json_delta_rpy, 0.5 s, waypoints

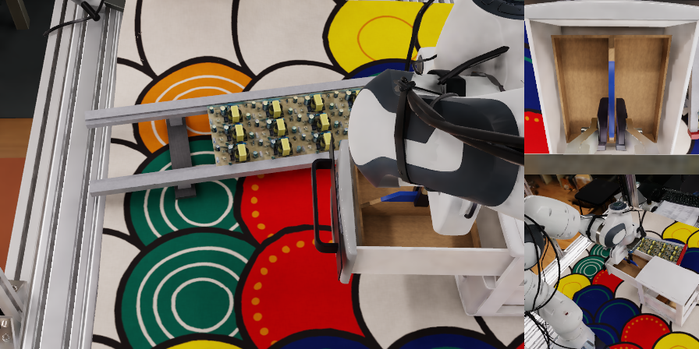R 412 -18 186, 0 0 -100, 100 -2 0, 6. Camera -7 207 892, 54 -3 -84, -2 -100 2

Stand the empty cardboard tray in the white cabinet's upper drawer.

{"arm": {"position": {"x": 1.0, "y": -0.1, "z": -20.4}, "rotation": {"roll": -0.1, "pitch": -0.1, "yaw": -0.1}, "grip": 0.03}}
